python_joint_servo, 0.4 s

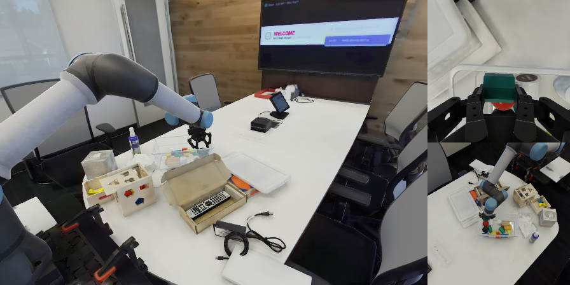R joints -174 -25 61 -130 -102 138, 809 168 90, 10 -19 -98, -72 66 -20, 38. Camera 67 -512 636, 69 56 -45, 62 -78 -3
arm.servo_j([-3.038, -0.440, 1.060, -2.267, -1.773, 2.416])
arm.gripper.move(0.038)

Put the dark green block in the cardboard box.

arm.servo_j([-3.034, -0.478, 1.058, -2.227, -1.755, 2.422])
arm.gripper.move(0.000)
